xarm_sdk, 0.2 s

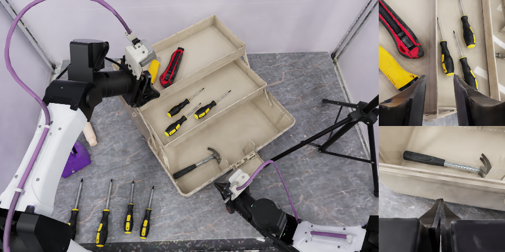R 221 -41 71, 73 64 -26, 66 -75 0, 0. L 431 126 273, 45 -75 -48, -85 -53 2, 32. Camera 28 37 842, 45 0 -89, -3 -100 -1
right.set_servo_cartesian([221.0, -41.5, 70.9, 178.9, -75.1, 42.2])
right.set_gripper_position(0)
left.set_servo_cartesian([430.8, 126.0, 272.7, 177.9, -61.0, -56.3])
left.set_gripper_position(306)

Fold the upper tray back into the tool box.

right.set_servo_cartesian([221.0, -41.5, 70.9, 179.0, -75.1, 42.2])
left.set_servo_cartesian([434.2, 122.8, 267.5, 178.3, -61.0, -56.6])
left.set_gripper_position(305)
